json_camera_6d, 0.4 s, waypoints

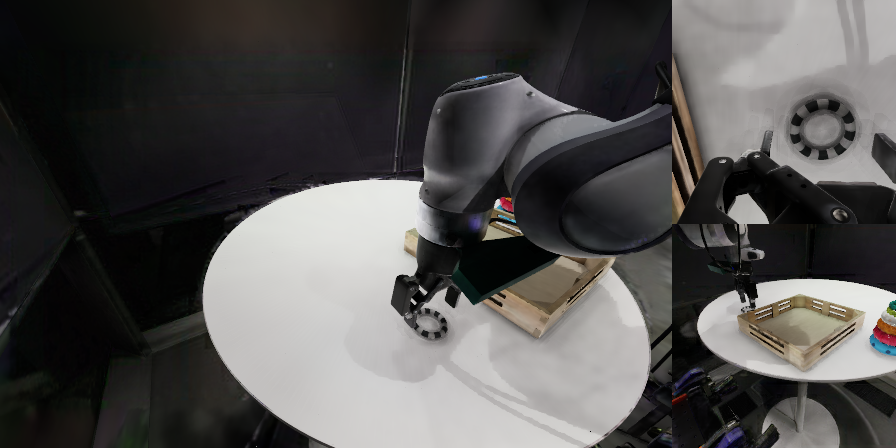R 161 152 438, 6 87 49, -90 26 -35, 84. Camera 379, -4 -87 -49
{"arm": {"position": [0.161, 0.152, 0.438], "rotation": [0.429, 0.426, -0.796, -0.902, 0.256, -0.348], "gripper": 0.084}}

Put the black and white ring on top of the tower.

{"arm": {"position": [0.160, 0.166, 0.445], "rotation": [0.428, 0.434, -0.792, -0.903, 0.244, -0.354], "gripper": 0.084}}
